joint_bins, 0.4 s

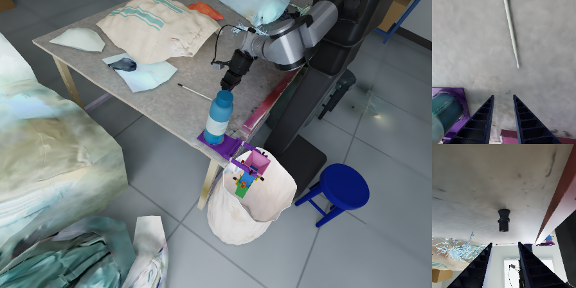R joints -16 -65 30 -54 -129 77 -35, 255 -352 84, 7 70 -71, -99 10 0, 42. L joints 11 81 -21 -124 43 66 40, 200 435 79, 12 21 -97, 10 -97 -20, 32. Camera -246 1158 868, 29 -51 -81, -72 -67 17

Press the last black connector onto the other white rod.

128 128 128 128 128 128 128 104 130 113 138 139 103 103 112 78
